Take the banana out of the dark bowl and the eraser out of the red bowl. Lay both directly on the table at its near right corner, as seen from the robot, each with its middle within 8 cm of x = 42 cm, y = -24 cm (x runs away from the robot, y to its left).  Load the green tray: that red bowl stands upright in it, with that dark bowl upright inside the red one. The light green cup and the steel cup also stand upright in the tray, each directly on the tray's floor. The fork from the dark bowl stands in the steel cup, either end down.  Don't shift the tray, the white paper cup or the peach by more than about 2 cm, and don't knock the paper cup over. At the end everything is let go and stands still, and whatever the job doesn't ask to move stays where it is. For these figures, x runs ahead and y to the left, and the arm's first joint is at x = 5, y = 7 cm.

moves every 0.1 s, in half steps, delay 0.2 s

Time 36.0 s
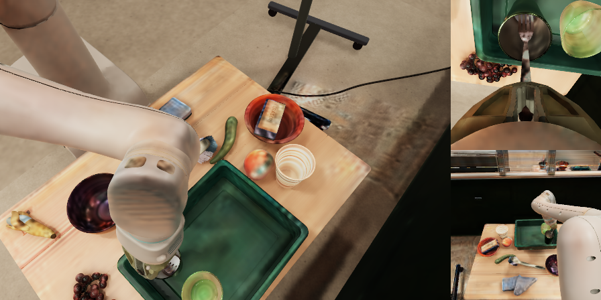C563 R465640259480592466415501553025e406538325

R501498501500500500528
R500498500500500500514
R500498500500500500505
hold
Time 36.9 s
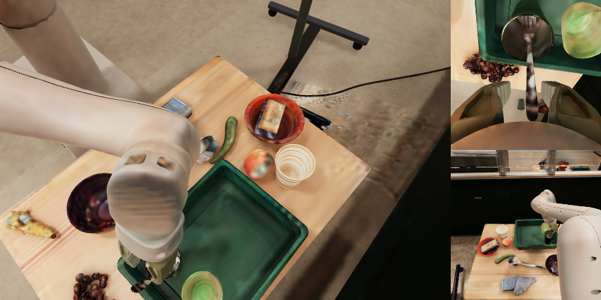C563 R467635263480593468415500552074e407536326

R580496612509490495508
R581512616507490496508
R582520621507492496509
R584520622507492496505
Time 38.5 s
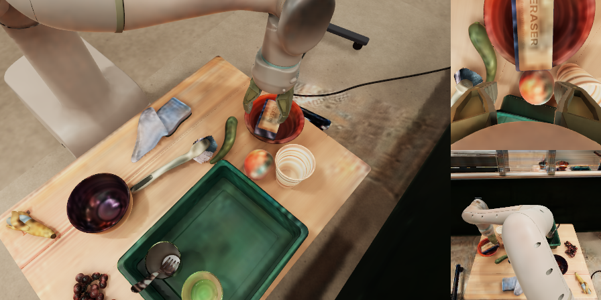C563 R527649353495599486406501535106e445543348

R511536517
R504516507
R503502503
R504502502
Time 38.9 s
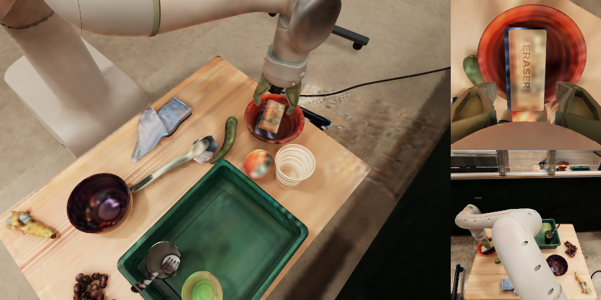C563 R530654357496599488406500534106e450547351

hold
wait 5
R497520497
R497542494
R493552493
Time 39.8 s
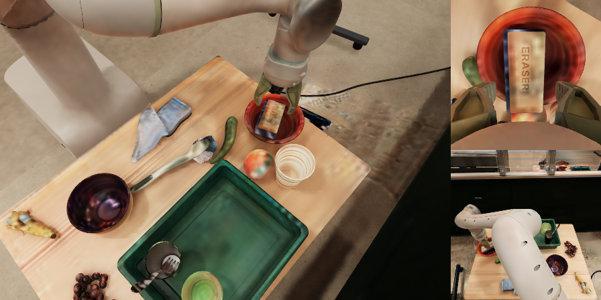C563 R531655357497599489406501533106e451548351

R492552491
R493540490
R493532490
R496518493499500501460
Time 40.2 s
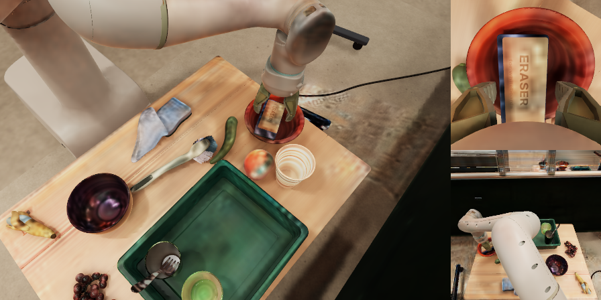C563 R530664357496599489406500533106e452552350

R496510496499500501460
R497502497499500499460
R499502499499500499460
R497498500500500500460
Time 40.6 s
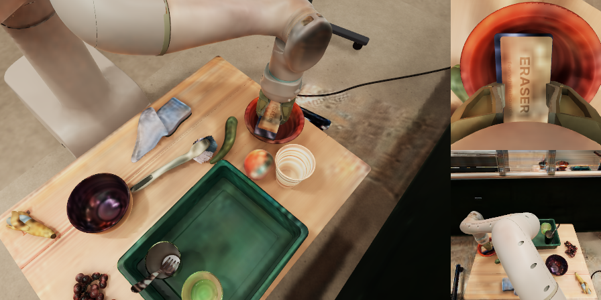C563 R530667356496599488406501533059e453553350

R499498499500500500460
R499498499500500500460
R499498499500500500460
hold
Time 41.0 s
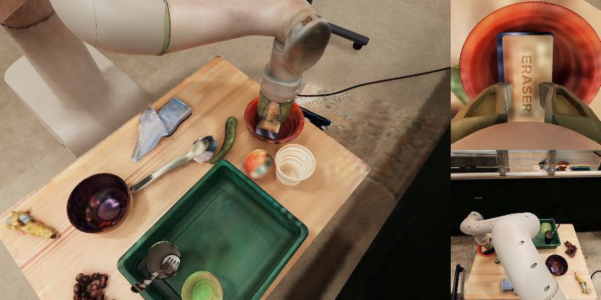C563 R530667356496599488406501533057e453553350

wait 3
R500482500500504500490
R497462500500508500490
R482438493502520496490
R465424487502530493490
R427436467502534493490
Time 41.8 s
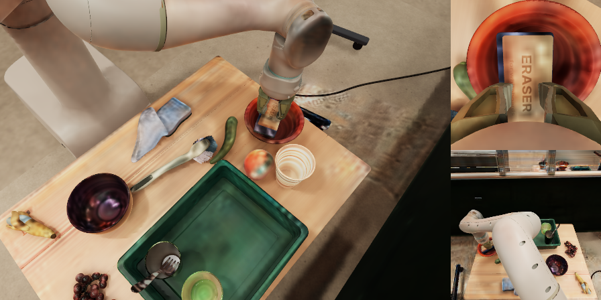C563 R528661356496599489408501540056e448548348

R398456457502534493490
R379476447502536493490
R375484445502536493490
R374490446502534493490
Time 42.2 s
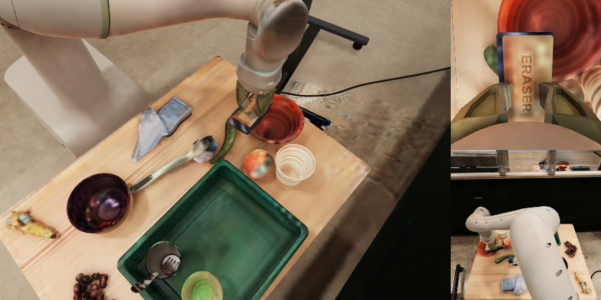C563 R507652349498600491423504563056e429536341

R374490446502534493490
R374490446502534493490
R374490446502536493490
R372490445500536494490
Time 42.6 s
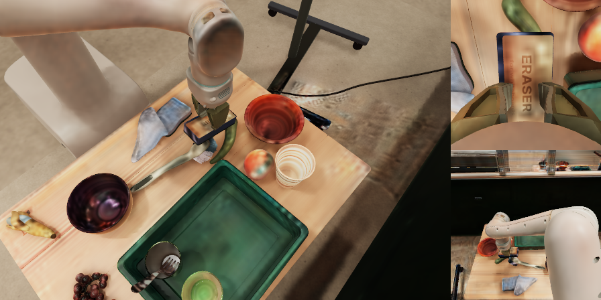C563 R485652341500600492438506578056e410529335

R371492446500536494490e374472487
R374492449503536494490e373476495
R370494448503536494490
R370494448502536493490
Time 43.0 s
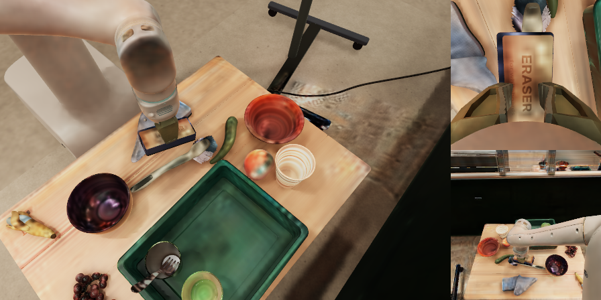C563 R456651331502600494461506592056e384521334

R371492449502536493490
R370492448500536494490
R371494449500538494490
R369494451500538494490
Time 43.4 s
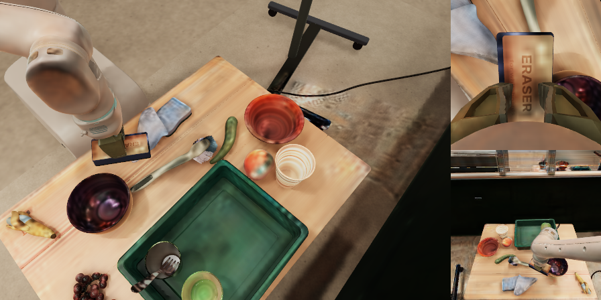C563 R432650322505600494485507599056e362517338

R367496448502538496490
R368502449503538494490
R371510452502536493490
R389536460500538494490
